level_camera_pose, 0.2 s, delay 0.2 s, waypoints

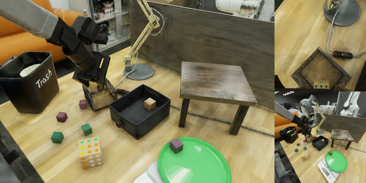R -160 385 544, 17 82 54, 95 0 -30, 59. Camera 468, -1 60 80, 100 2 0
R460596386517582554595500470059

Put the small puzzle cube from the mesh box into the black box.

R460596386517582554595500470016
